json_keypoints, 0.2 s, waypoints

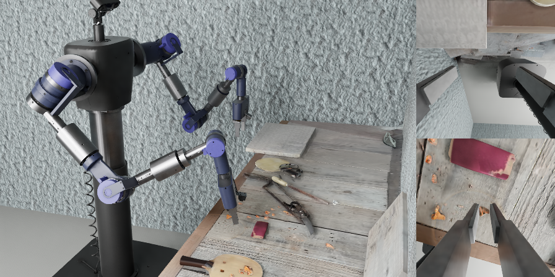R 612 -281 50, 22 7 -97, 32 -95 0, 16. L 416 473 105, 0 2 -100, -1 -100 -2, 89. Camera 1009 -1686 881, -31 89 -34, 94 33 0
{"right": {"points": [586.5, -289.7, 166.4, 606.7, -263.7, 49.6, 618.3, -297.9, 49.6]}, "left": {"points": [416.1, 470.7, 225.4, 415.5, 417.8, 104.5, 417.1, 527.3, 106.2]}}

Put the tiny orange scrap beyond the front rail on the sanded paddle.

{"right": {"points": [607.2, -355.5, 168.0, 627.5, -330.4, 51.2, 638.0, -362.0, 51.0]}}
